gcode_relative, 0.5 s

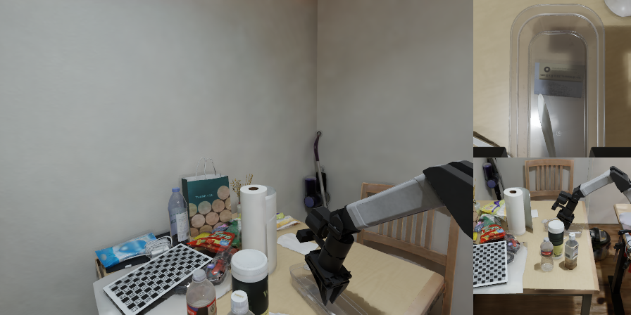R 466 -70 44, 36 -5 -93, -28 -96 -6, 20. Camera 156 441 518, 80 -58 -14, -59 -80 -4

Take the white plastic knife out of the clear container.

G91 G1 X-1.0 Y0.7 Z-11.6 A0.0 B0.0 C0.0 S19.7
